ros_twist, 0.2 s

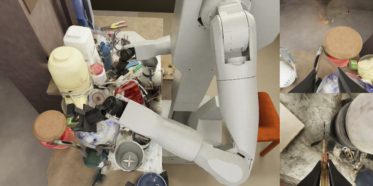R 441 -84 50, 40 16 -90, 79 -56 25, 13. L 539 384 355, 82 11 -57, 13 -99 0, 36. Camera 270 739 1152, 1 -54 -84, -100 -2 0

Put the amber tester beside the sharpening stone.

right_twist: {linear: {x: -0.010, y: -0.003, z: 0.085}, angular: {x: 0.00, y: -0.01, z: 0.00}}
right_gripper: {position: 0.000}
left_twist: {linear: {x: 0.000, y: 0.000, z: 0.000}, angular: {x: 0.00, y: 0.00, z: 0.00}}
left_gripper: {position: 0.036}
